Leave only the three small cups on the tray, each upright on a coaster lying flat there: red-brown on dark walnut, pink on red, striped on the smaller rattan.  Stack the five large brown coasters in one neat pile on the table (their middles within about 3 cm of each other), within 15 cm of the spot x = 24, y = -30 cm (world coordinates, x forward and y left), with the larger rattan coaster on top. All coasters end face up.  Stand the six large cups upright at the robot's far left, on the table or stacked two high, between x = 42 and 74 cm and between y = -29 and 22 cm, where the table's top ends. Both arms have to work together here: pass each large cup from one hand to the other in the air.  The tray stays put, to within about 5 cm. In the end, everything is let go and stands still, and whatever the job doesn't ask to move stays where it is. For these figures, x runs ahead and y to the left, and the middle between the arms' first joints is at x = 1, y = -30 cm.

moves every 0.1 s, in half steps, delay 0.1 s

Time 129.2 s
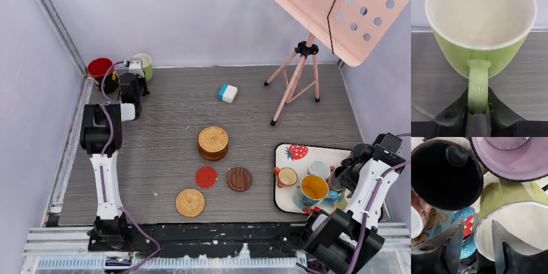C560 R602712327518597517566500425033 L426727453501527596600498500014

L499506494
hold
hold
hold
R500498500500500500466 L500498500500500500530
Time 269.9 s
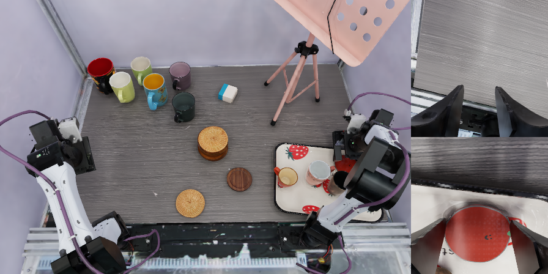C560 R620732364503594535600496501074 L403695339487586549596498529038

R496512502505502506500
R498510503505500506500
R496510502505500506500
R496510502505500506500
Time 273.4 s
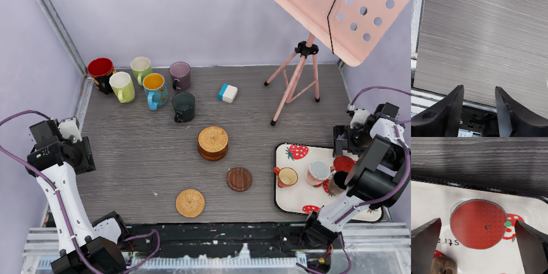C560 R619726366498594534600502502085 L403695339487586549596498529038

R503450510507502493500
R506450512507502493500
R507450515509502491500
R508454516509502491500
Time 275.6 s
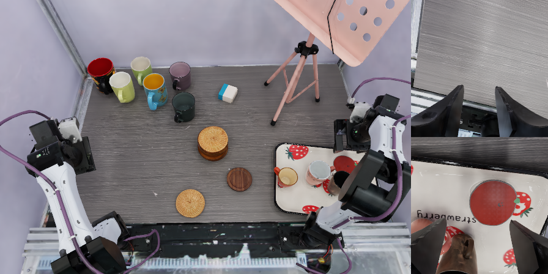C560 R611712362500594535600500499072 L403695339487586549596498529038

R371450425507514500489
R369486419505514503489
R391508425500510503489
R412510437500506503489
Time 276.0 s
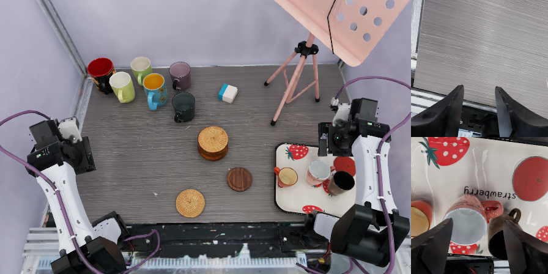C560 R590702353501590543600500499057 L403695339487586549596498529038

R443506459502500501489
R461506472501496498489
R483508483500498497489
R495510489497500498489
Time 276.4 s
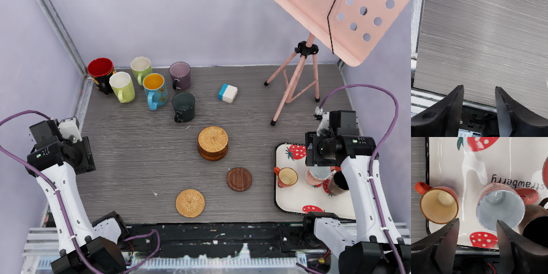C560 R579702347498589546600501503042 L403695339487586549596498529038

R503508492497502498489
R505506493497502498492
R505506493497502498495
R505506493
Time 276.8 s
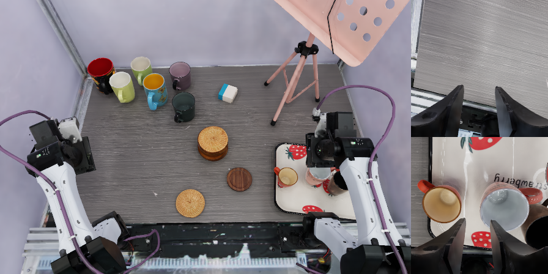C560 R578702347498589546600500503029 L403695339487586549596498529038

R503506495
R503504495
hold
hold
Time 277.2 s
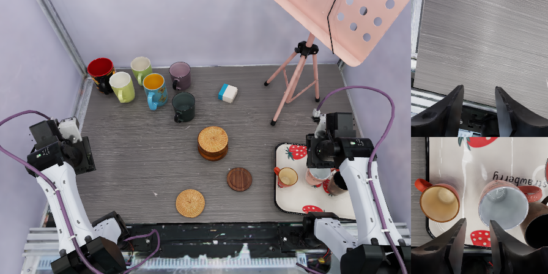C560 R579703346499589545600500503028 L403695339487586549596498529038

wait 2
R501514516507500500500
R502526528512500501500
R502540528512500501500
R500538527512500501500
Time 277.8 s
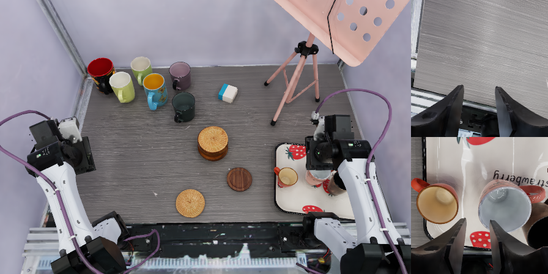C560 R579706346499590544600500503028 L403695339487586549596498529038

R501532526512500501500
R501530523510500500500
R500530514507500500500
R499532504502500501500
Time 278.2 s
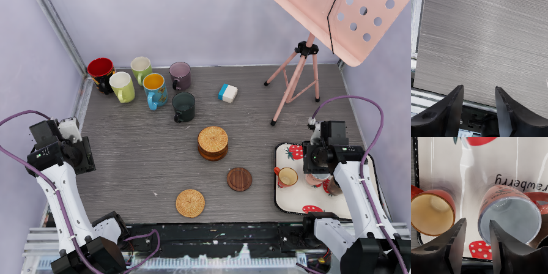C560 R579714346499590544600500503028 L403695339487586549596498529038

R499520504
R500506510
R500496514507500500500
R500496514507500500500
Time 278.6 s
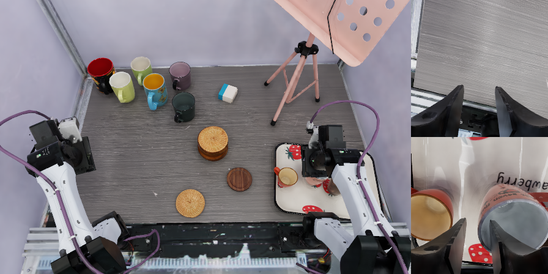C560 R579717345499591542600500503028 L403695339487586549596498529038

R501496513507500500500
R501496513
R499496512
R499496509
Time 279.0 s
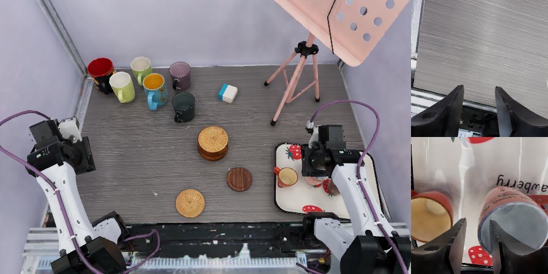C560 R579717346499590544600500503028 L403695339487586549596498529038

R499498504
hold
hold
hold
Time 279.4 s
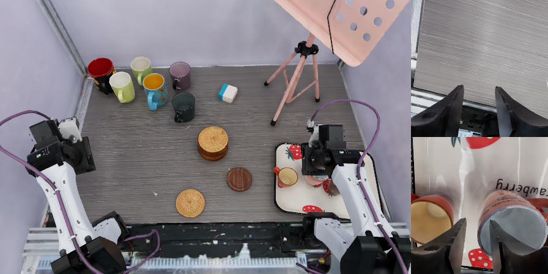C560 R579717347499589545600500502028 L403695339487586549596498529038

R500500497497500500472
R500500497497500500472
R498500499497500500482
R498502499499498502494
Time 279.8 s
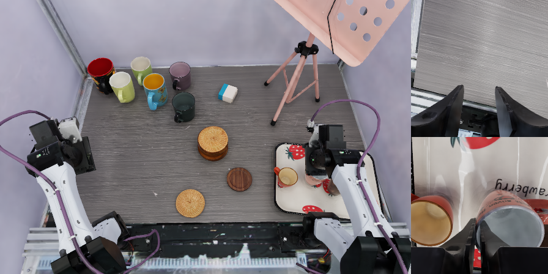C560 R579717347500589545600499502006 L403695339487586549596498529038

R498502499499500502494
R498502499499500502494
R498484499
R496466499
R496450499
R494432501499500502494
R496424502500500500494
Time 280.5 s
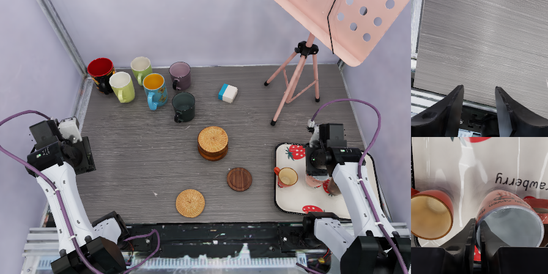C560 R579715345500590543600500501006 L403695339487586549596498529038

R493426495497498500494
R494428484493498500494
R495428477490498500494
R495416497501498498494
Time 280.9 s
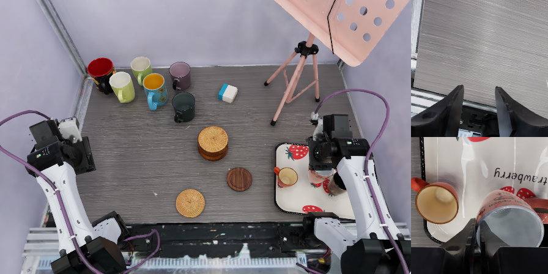C560 R579705345499591541600500501006 L403695339487586549596498529038

R496408519513498499494
R497428522513498499494
R498452516510498500494
R499476504
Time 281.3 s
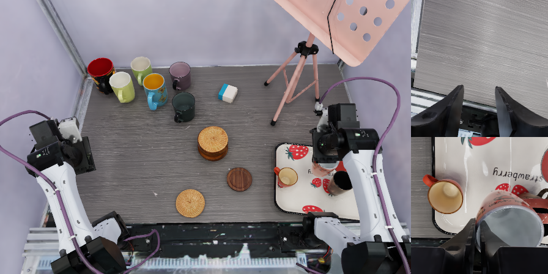C560 R578695346499590543600500501006 L403695339487586549596498529038

R499484502
R499482504506498499494
R500480507508498499494
R499480509508498499494
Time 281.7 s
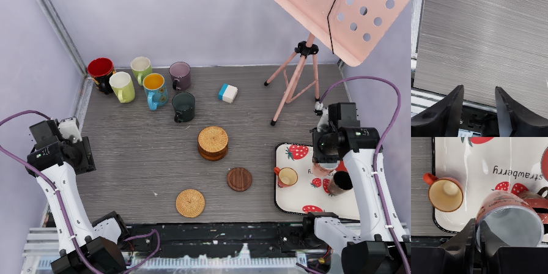C560 R578695346499591542600500501006 L403695339487586549596498529038

R499482509507498500494
R499488504
R499494502
hold
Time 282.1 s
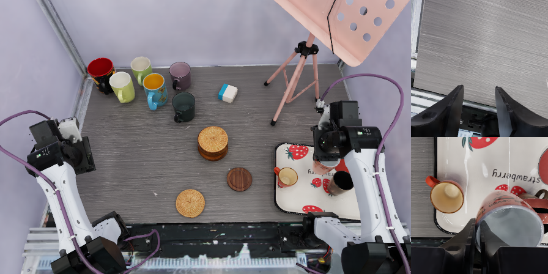C560 R578693347499590544600500502006 L403695339487586549596498529038

hold
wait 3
R519488511498510499494
R537474521497520498494
R576456552501536498494
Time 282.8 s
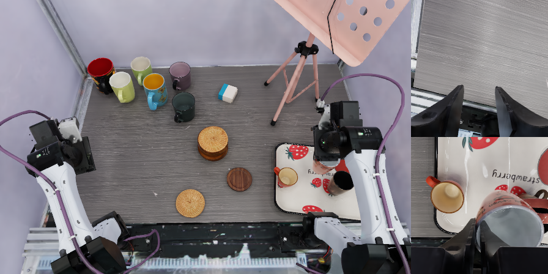C560 R579692347499589545600500501006 L403695339487586549596498529038

R609450575506552499494
R636476585510558497494
R646500587512558497494
R620536569511546495494
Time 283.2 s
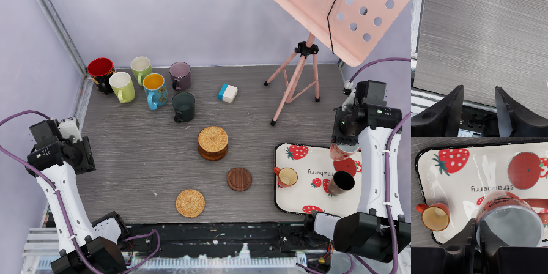C560 R594685357510588546597500477006 L403695339487586549596498529038

R594554555511534495494
R562564537511522495494
R548580519505518496494
R543588511502518497494
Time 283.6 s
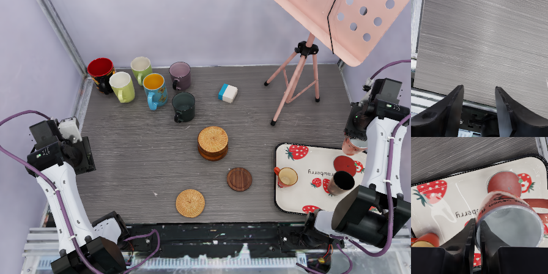C560 R606692364518586547593500463006 L403695339487586549596498529038

R543586511502518497494
R543586509502518497494
R544586507501520498494
R534582500498516499494
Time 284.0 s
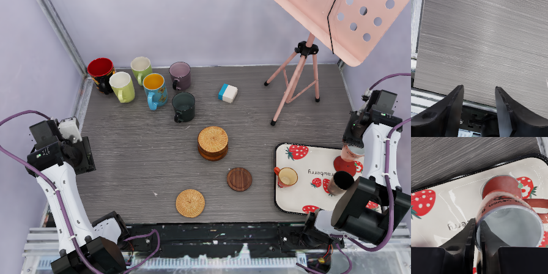C560 R610703364520587545591501459006 L403695339487586549596498529038

R526576494496514499494
R515564486493512500494
R508558479490510503494
R508544481492510501494
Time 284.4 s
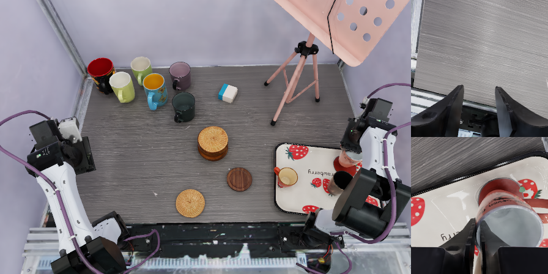C560 R612712364520588543590501456006 L403695339487586549596498529038

R509534484493510500494
R509528487494510501494
R509526487496510499494
R509526487494508501494
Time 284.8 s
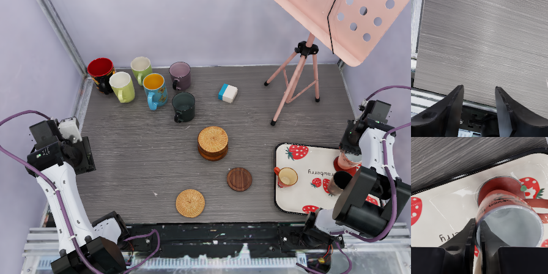C560 R612714363520588542590501456006 L403695339487586549596498529038

R509526487494508501494
R508522486494508501494
R507514490496506499494
R503506495
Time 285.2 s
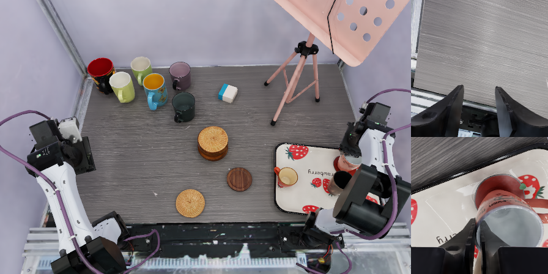C560 R612716362520589540589501453006 L403695339487586549596498529038

R502506494
R499506494
R499506494
R499506494
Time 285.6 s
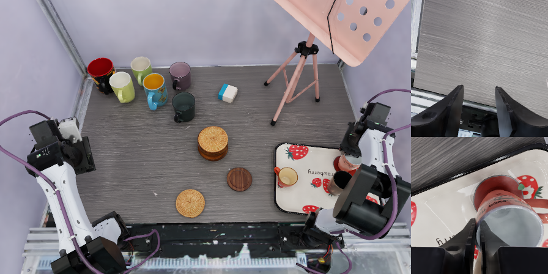C560 R613716363521589540588500452006 L403695339487586549596499529038

R497506493
R499506494
R499506494
R499504494
R499504494
R499504494497500500528
R499504494497500500528
R499504494497500500525
R497492505
R497488508
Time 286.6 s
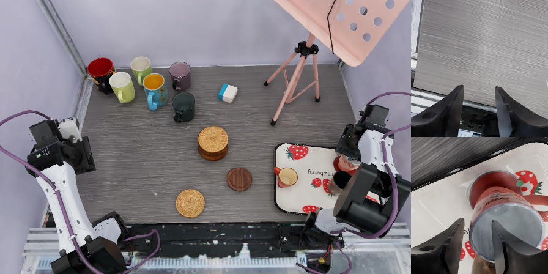C560 R613718361522590537587499451033 L403695339487586549596499529038

R497488508
R497488508
R497488508
R497488508
R497468510
R497448510504498501500
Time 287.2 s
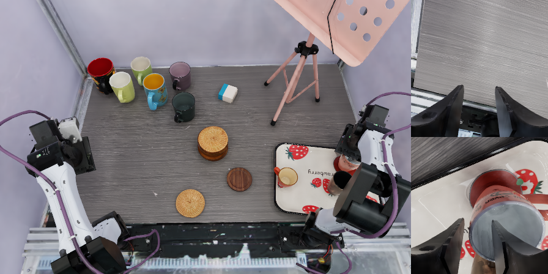C560 R613718360522590537587499451033 L403695339487586549596499529038

R487432505502494501500
R472430495497492505500
R435454508497478505500
R406478529498462503500
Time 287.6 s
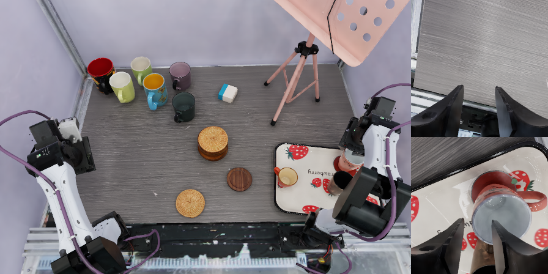C560 R613709362522590538588499452033 L403695339487586549596499529038

R369500542496448502500
R356508547496442502500
R350512538496440502500
R349516530493442503500
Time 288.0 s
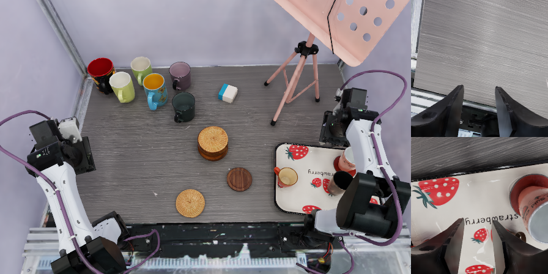C560 R593708368510591541598499478033 L403695339487586549596499529038

R348518517493442503500
R347516508494442501500
R345516493494442501500
R344514484496442499500
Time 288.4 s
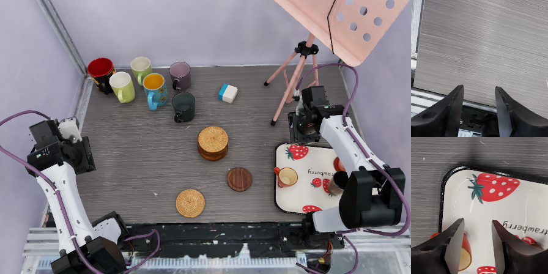C560 R566711369495592538599499515033 L403695339487586549596499529038

R346514471494440498500
R349516461494440498500
R355516445494442498500
R361516433494442498500
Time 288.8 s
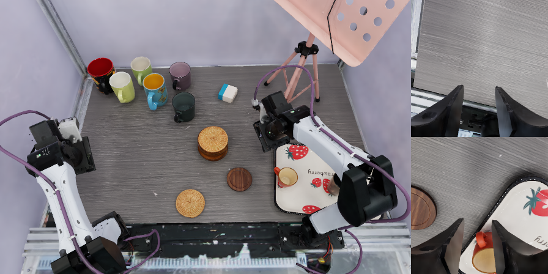C560 R545713365485593533590499543033 L403695339487586549596499529038

R376514433494448498500
R388514437494452498500
R413512453497464498500
R435510464497474498500
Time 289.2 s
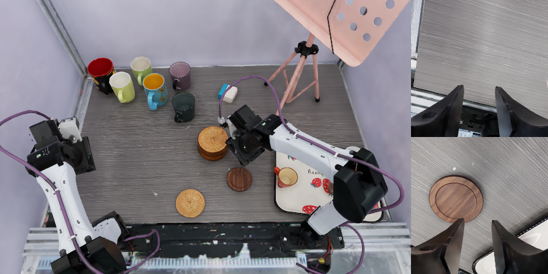C560 R526714354478594525574499567033 L403695339487586549596499529038

R462506480498484499500
R477504494497492500500
R490504497
R491504499
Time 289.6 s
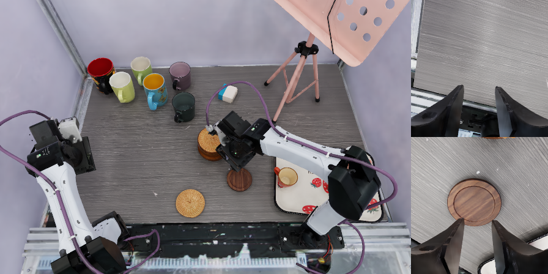C560 R520715351477595523569499573033 L403695339487586549596499529038

R492504497
R492504497
R494504498
R495502497
R497500498
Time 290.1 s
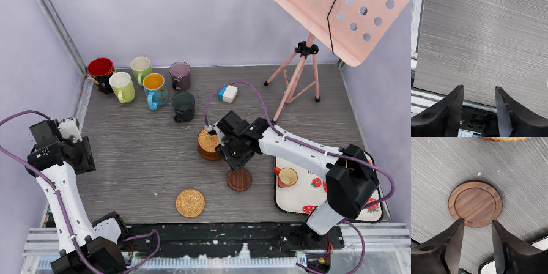C560 R519716351477595522568500573033 L403695339487586549596499529038

hold
hold
hold
hold
R494500505503500502540
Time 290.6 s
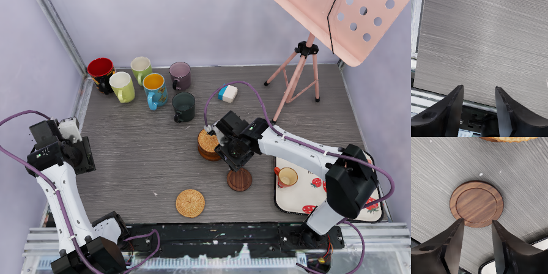C560 R519715351477595521568500574033 L403695339487586549596499529038

R487498511507502505540
R475516521510502510540
R464534530514502515515
R465566529512502511511
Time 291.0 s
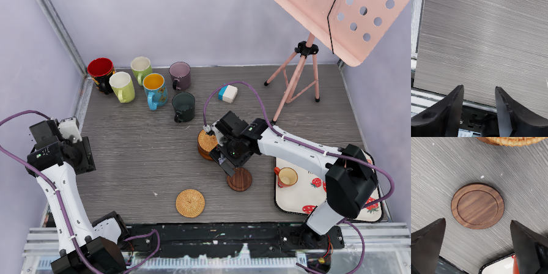C560 R517716352475594523567500574079 L403695339487586549596499529038

R476596517505502506500
R493598500498502499500
R505584493498502496500
R507556493498502496500
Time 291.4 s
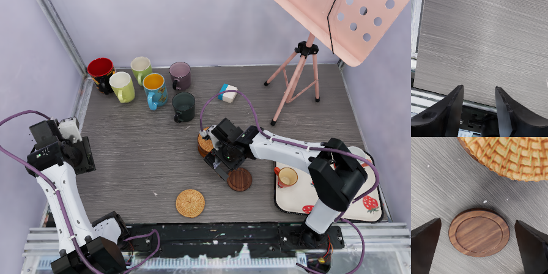C560 R514727354474594523567500575085 L403695339487586549596499529038

R510540493
R517530487500504497500
R526526481
R527520480
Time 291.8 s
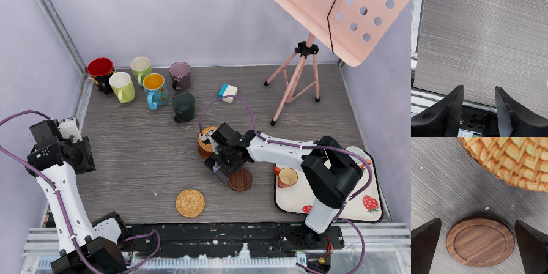C560 R515732353475594522566500575085 L403695339487586549596499529038

R526514481
R523508485502504501500
R524510483
R523510485
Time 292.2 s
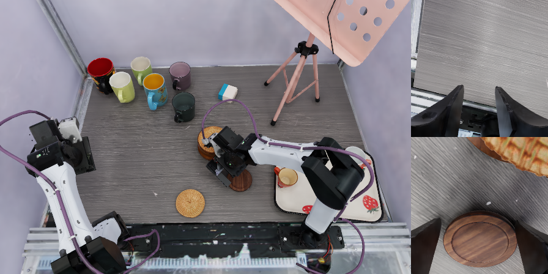C560 R517734351475594522566500575086 L403695339487586549596499529038

R520510485
R519510487498504496500
R519510487498504496500
R519510487498504496500
R519510487498504496500
R519510487498504496500
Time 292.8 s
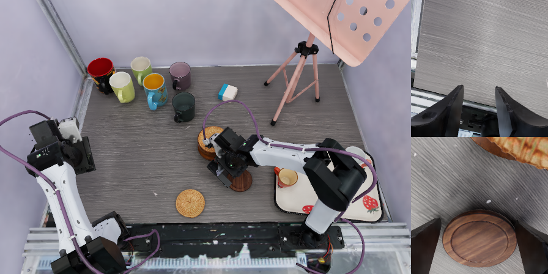C560 R517734351474594523566500575086 L403695339487586549596499529038

R518510488496504495500
R514510490496504495500
R513510492496502495500
R512510494496502495500
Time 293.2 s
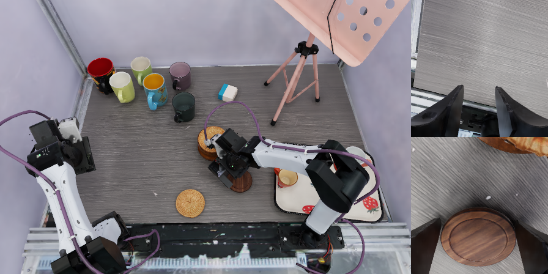C560 R518734350474594523567500574086 L403695339487586549596499529038

R512510494496502495500
R510508493496502495500
R509508494
R509508494
R509508494
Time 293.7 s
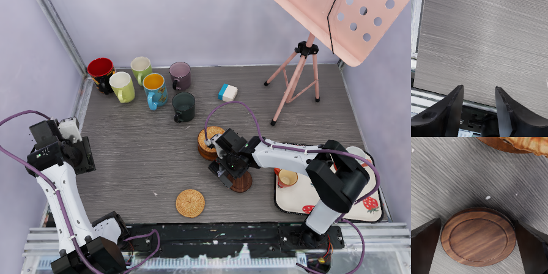C560 R518734350474594524567500574086 L403695339487586549596499529038

R509508494
R509508494
R509508494
R509508494
R509508494
R509508494
R509508494496500495494
R509508494496500495494
R509508494495500497489
R507508493495500497489
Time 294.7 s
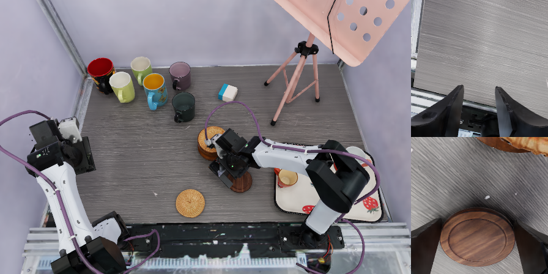C560 R518734350475594524568500574083 L403695339487586549596499529038

R507508493497500498494
R506508492497498498494
R507508493495498497494
R507508493495498497504
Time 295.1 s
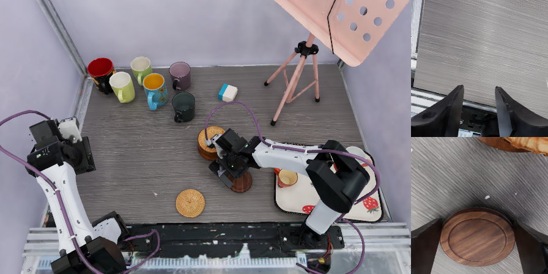C560 R518734350475594524568500574082 L403695339487586549596499529038

R506508492
R506508492
R506508492
R506508492
R506502492
R506496492
R506488492
R506480492
R506462492
R503444495
R495428504
R478412517507498510500
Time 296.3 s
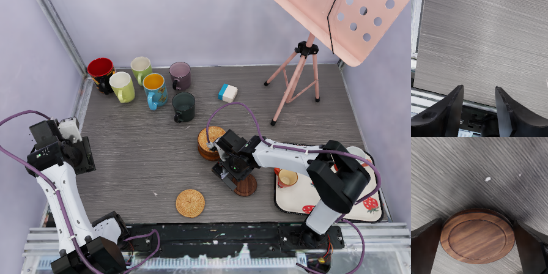C560 R523734346482597517568500573082 L403695339487586549596499529038

R462414532514498518500
R457426536518498520500
R460442535516498519500
R460450535514498518500
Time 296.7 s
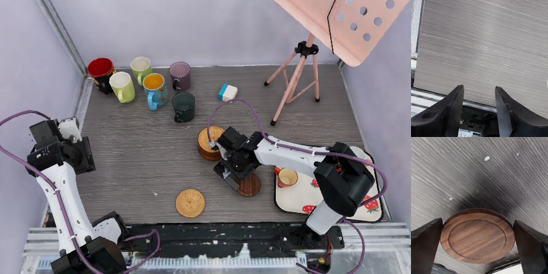C560 R524729344484598515568500573082 L403695339487586549596499529038

R456450537516498519500
R455450539518498520500
R457454536516498519500
R469466527514498515500
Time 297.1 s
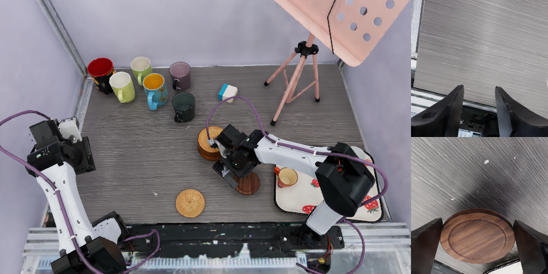C560 R522726346482597517568500573082 L403695339487586549596499529038

R480482518507498510500
R490496507504498505500
R495502504
R497502500
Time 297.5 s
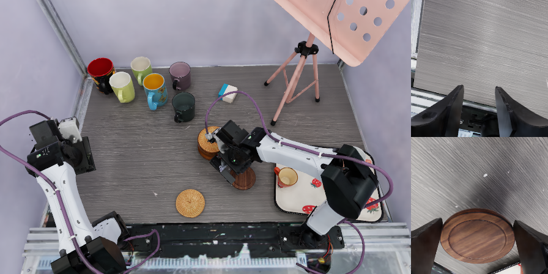C560 R519723349477595522568500573082 L403695339487586549596499529038

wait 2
R500504497
R501504498
hold
R501504498
R501504498
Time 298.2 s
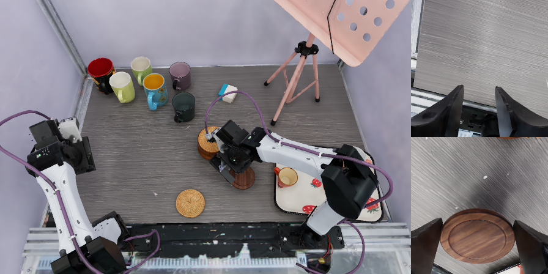C560 R519723349476595522568500574082 L403695339487586549596499529038

R501504498
R525490506497508498500
R547478514495514494500
R583456525491526491500
R609434533490536490500
R629422543495544497500
R638424547498550499500
